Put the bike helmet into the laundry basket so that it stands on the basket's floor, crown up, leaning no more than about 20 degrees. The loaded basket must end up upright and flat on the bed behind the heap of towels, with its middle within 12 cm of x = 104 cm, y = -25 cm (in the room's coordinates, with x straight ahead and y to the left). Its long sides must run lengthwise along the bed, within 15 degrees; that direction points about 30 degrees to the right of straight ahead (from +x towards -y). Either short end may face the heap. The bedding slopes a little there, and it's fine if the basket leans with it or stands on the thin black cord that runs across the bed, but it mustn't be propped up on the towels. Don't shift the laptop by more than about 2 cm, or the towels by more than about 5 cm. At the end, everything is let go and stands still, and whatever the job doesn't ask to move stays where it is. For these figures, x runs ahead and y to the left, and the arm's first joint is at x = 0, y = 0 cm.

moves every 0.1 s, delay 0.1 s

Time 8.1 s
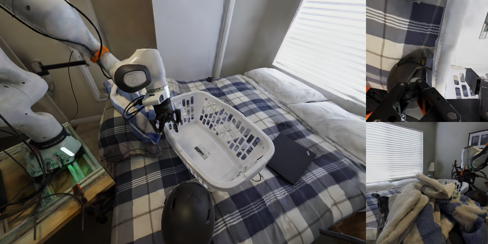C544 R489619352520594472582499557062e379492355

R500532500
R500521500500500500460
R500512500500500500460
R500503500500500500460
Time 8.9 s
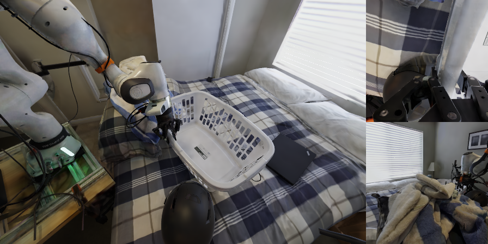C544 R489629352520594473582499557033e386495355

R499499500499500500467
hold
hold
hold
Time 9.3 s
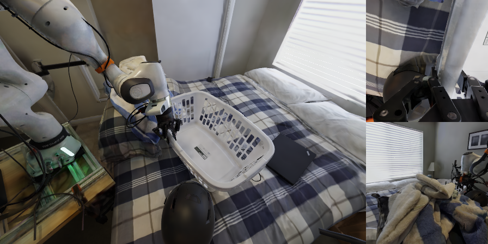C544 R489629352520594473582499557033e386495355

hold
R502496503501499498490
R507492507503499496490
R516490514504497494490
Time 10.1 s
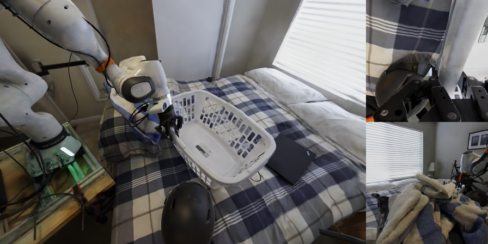C544 R494626355526593475581494559032e386495356

R539493534503492494490
R541494534504492494490
R537495530504492494490
R540494533504492494490
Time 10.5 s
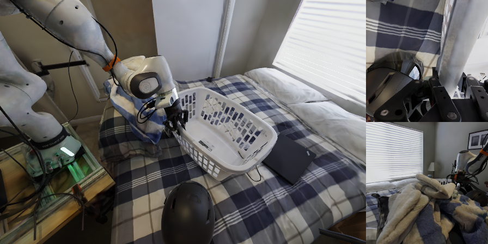C544 R502624363531592477577489563031e390497358

R544492535504491494490
R540491532504492494490
R541492533504492494490
R539493532505493494490
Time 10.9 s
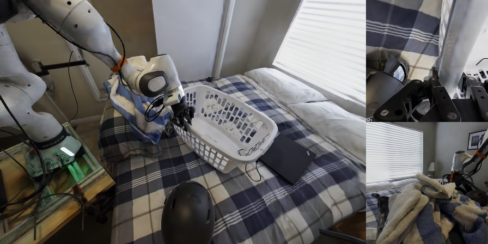C544 R511624370535591480573486567031e395500359

R538493531505493494490
R532494526505494495490
R529495524505495495490
R526495522505495495490
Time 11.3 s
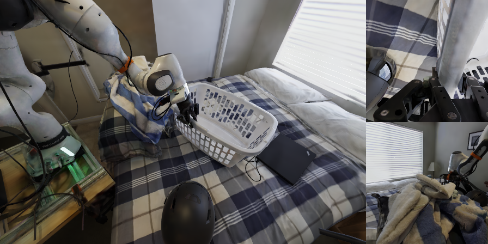C544 R518624375539590482569484570032e399503361

R524495521505496496490
R522494520505496496490
R521494519505496496490
R520494519505496496490
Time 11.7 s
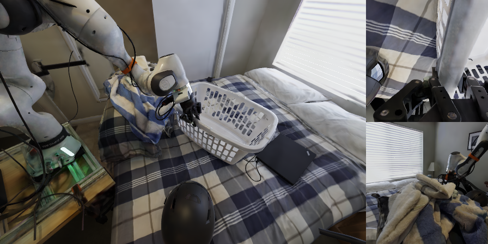C544 R522624378541590484567483572032e401505362

R519494519505497496490
R519494519505497496490
R517494517505497497490
R515494514505498497539
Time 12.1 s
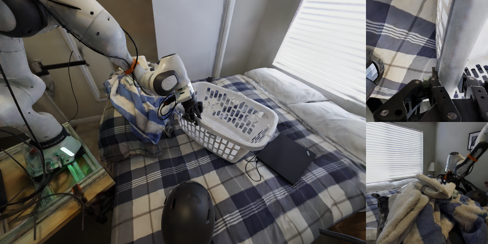C544 R524625380542590484566482573032e402506362

R513494512505498497539
R511494512505498497539
R507498509504499499532
R503501507504499500523
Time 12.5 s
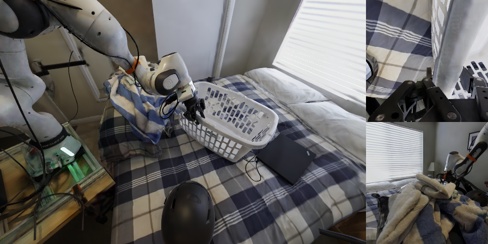C544 R527623382544589486565479573052e403507362

R502502505503499500514
R502502502502499500505
R502502499
R501501498
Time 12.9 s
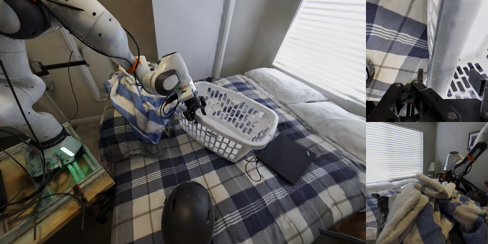C544 R527623384545589489564477573071e403507362

hold
hold
hold
hold
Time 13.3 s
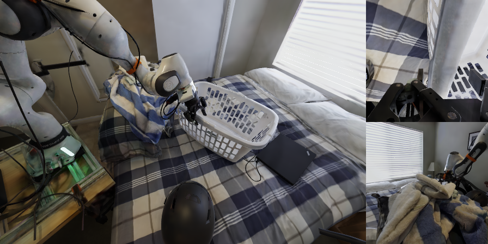C544 R528623383545589489564477573071e403507362

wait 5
R495479499499499501500
R491459498
R487451490495496502518
R483451481491493504518
R480468469486490506515
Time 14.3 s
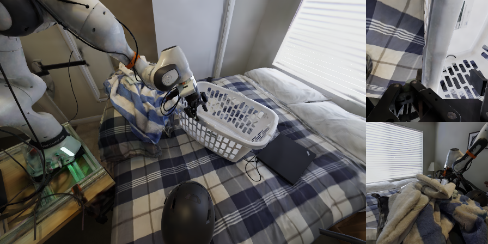C544 R528614383545589490562478575078e401505361

R479485460483487508506
R480500454481484509500
R482506451479483509500
R484507449478482509500
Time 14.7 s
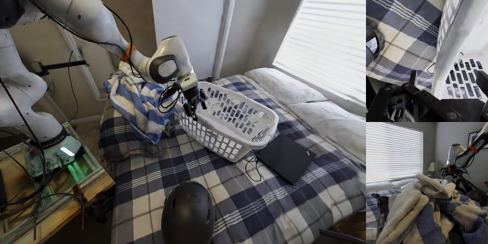C544 R525609373541589482552493585088e396501359

R484506448478482509500
R485505448478482509500
R486504448478482509500
R486504448478482509500
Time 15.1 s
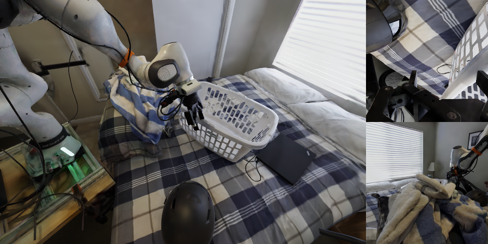C544 R523612359538588471534515593088e396501357

R487504449478482509500
R487504449478482508500
R488504449478482508500
R489508451478482508500
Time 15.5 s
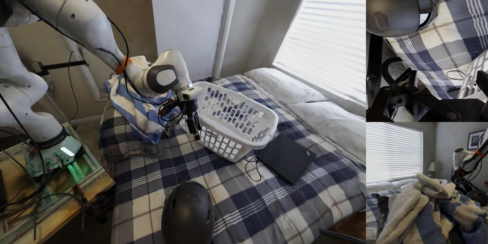C544 R521614345537584460515537592088e397501356

R490511454478481509500
R493523462479481509500
R496533469479481508500
R498528481485486506500
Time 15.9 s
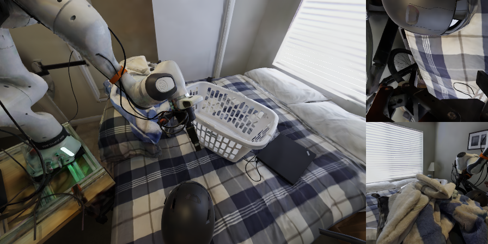C544 R519618332538578450494556583088e398502355

R501534489487488505500
R504536493487488504500
R508537495487488503500
R510542495487488503500
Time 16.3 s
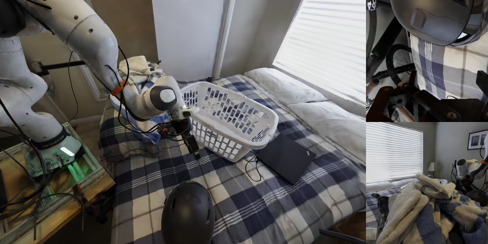C544 R517628328539574445478566572088e403507356

R512544494487488502500
R513543494487488502500
R513531495490491500500
R513526496491492500500
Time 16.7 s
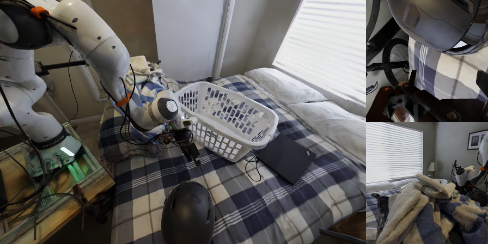C544 R517642327541569441466572560088e410514358

R512520496492493499500
R511517496493494499500
R510515496493495499500
R509512496494495498500
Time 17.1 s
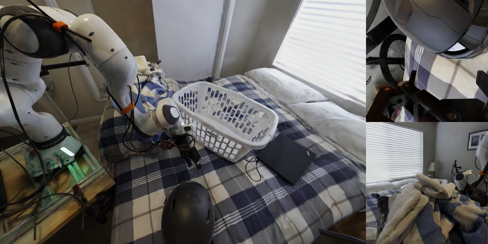C544 R519649326543567439460575553088e415520360

R509509496494496498500
R508507496495497498500
R508505497495497498500
R508505497495497497500
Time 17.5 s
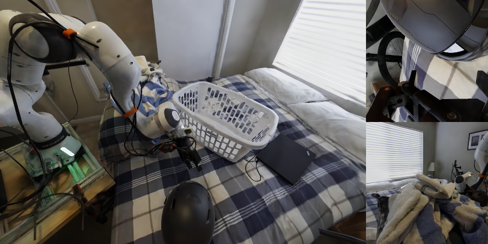C544 R519654326545565439457576549088e417523361

R507504496495497497500
R506502496496498497500
R506499497497499497500
R506497497497499497500
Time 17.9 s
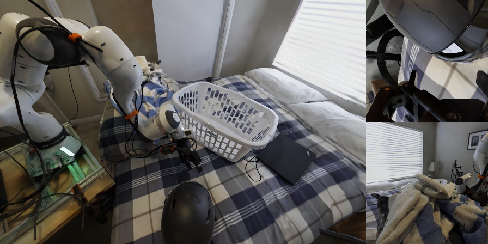C544 R520656326546564438455576547088e418525361

R506495497497499497500
R505495497497499497500
R505496497498499497500
R504497498498500497500
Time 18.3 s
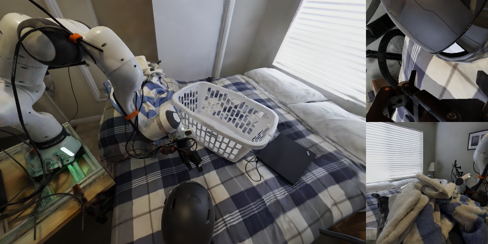C544 R520656325546563438455577545088e418525362

R502499499
hold
hold
hold
